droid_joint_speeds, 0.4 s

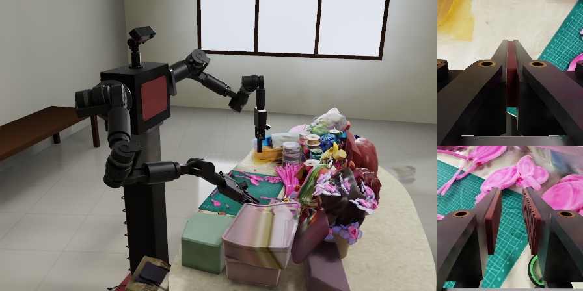R joints -75 40 63 -109 51 32 33, 549 -157 64, 52 58 -63, 56 -78 -28, 19. L joints 43 60 -61 -101 -60 110 -96, 428 343 109, 1 0 -100, 50 -87 1, 0. Camera 939 -1677 888, -32 88 -34, 94 34 0

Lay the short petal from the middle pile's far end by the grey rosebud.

[-0.06, 0.02, 0.03, 0.07, 0.00, -0.13, 0.01, 0.78, 0.00, 0.00, 0.00, 0.00, 0.00, 0.00, 0.00, 1.00]
